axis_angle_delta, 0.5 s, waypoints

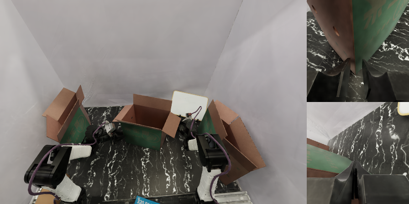R 472 -173 111, 86 50 -11, 25 -60 -76, 0. L 357 143 113, 45 -88 -16, -89 -46 1, 22. Camera -78 -56 867, 71 0 -71, 2 -100 1

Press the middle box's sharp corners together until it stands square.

right position: 0.6 1.4 -0.2; rotation: 0.43 0.29 0.85 1.7
left position: -0.7 -0.7 0.4; rotation: -0.57 -0.56 -0.60 0.9; gripper: 2.2
